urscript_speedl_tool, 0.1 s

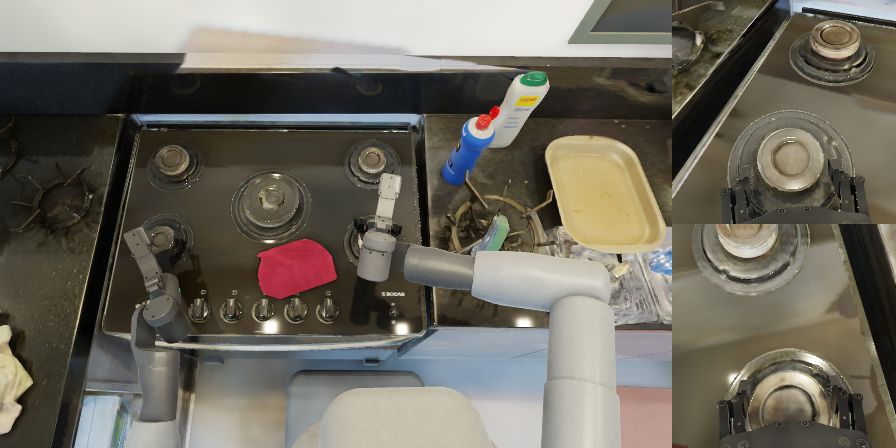R 99 980 390, 10 82 57, 98 0 -18, 72. L -407 976 334, -36 53 77, 91 0 42, 72. Camera 982, 0 93 37, 100 0 0

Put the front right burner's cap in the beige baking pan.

speedl(in_tool([0.000, 0.000, 0.000, 0.00, 0.00, 0.00]), a=5) # right
rq_move(144) # right
speedl(in_tool([0.000, 0.000, 0.000, 0.00, 0.00, 0.00]), a=5) # left
rq_move(1) # left
